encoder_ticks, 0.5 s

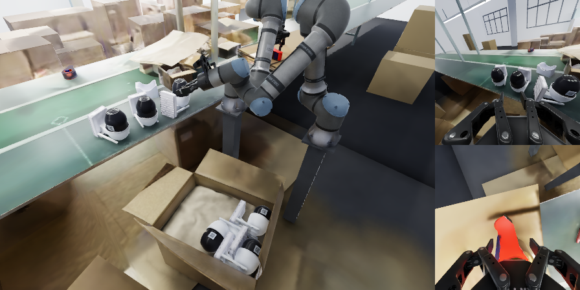R joints -255 -127 -70 -72 90 134, -741 -341 126, 0 0 -100, 88 -48 0, 87. L joints -125 -108 -116 14 60 24, 391 -325 273, 32 -84 -44, -95 -30 -12, 44. Camera 1049 344 756, -61 -43 -66, -57 82 0
-849,601,1250,1225,3072,3572,87,625,817,728,2202,2730,2323,44

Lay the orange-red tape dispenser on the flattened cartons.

-850,630,1334,1113,3072,3570,88,625,817,728,2202,2730,2323,44
